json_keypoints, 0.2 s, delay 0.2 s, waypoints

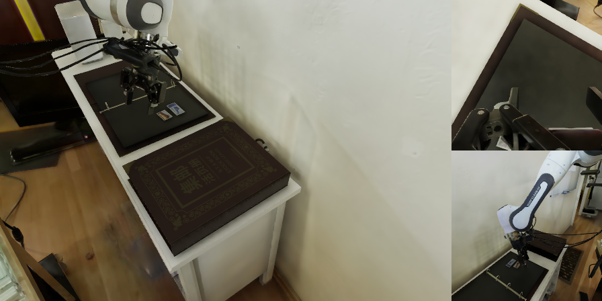R 503 101 71, -42 1 -91, -27 96 13, 76. Camera 182 -589 570, 50 52 -69, 70 -72 -3
{"arm": {"points": [552.9, 100.6, 179.6, 515.7, 55.2, 64.3, 490.0, 147.2, 76.7]}}

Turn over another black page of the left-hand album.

{"arm": {"points": [535.9, 57.0, 157.2, 493.8, 13.6, 43.0, 468.1, 104.6, 58.1]}}
